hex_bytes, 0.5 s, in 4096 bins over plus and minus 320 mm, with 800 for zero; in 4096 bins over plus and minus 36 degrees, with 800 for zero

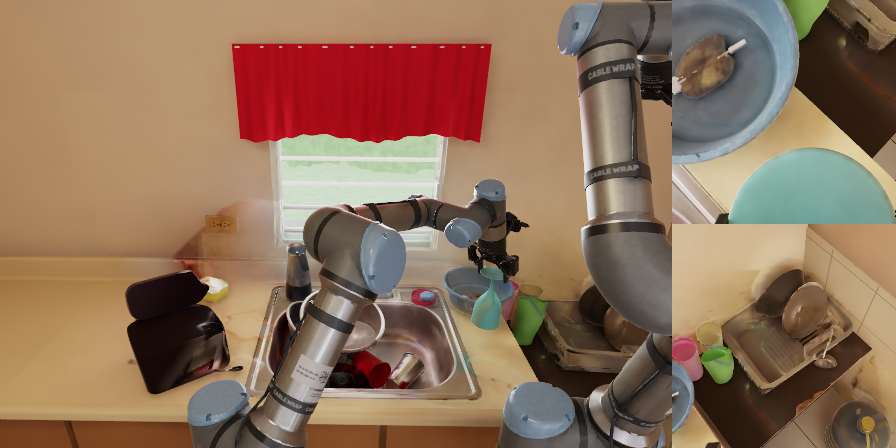R 644 163 917, 38 82 43, 75 0 -66, 87. L 463 651 1123, 24 94 24, 70 0 -72, 76. Camera 875, 0 40 92, 100 0 0

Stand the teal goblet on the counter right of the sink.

80080080080080080000D7FF7F87FA7FB7FB7F8947
